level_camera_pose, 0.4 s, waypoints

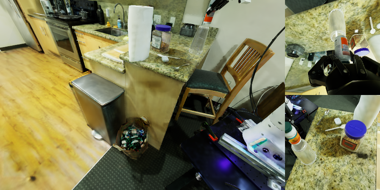R 456 49 938, -42 78 45, -74 -2 -67, 51. Camera 319, 4 65 76, 100 -6 0
R614512484458578545426498433051

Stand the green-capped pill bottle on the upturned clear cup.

R613516488456577547426499432010
